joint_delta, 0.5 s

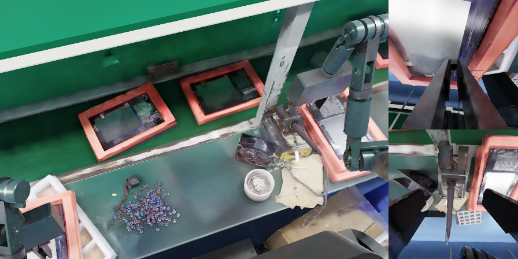R joints -57 72 99 -114 20 147 -2, 430 -409 235, 2 1 -100, 2 -100 -1, 80. L joints -99 -92 107 -123 -11 149 -35, 293 390 102, -32 1 -95, 16 -99 -6, 7. Camera 63 51 950, 48 -16 -86, -31 -95 0

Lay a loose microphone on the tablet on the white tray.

L544554439511491448564515
